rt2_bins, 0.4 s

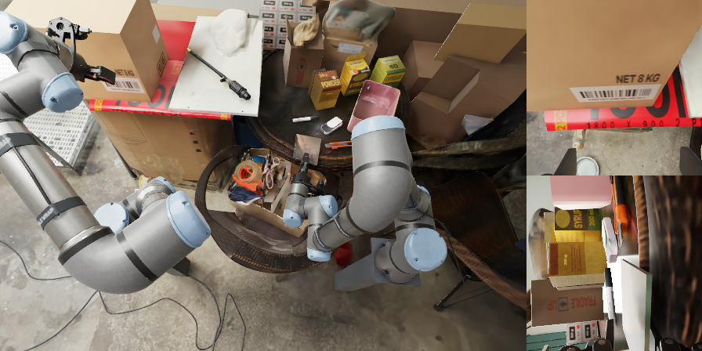R 399 -143 29, 97 -17 -20, -20 5 -98, 31. L 368 534 438, 48 1 -88, -1 -100 -2, 88. Camera -222 11 1081, 44 2 -90, 8 -100 2

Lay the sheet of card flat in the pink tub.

0 127 128 129 128 128 128 254 128 128 128 128 128 128 0
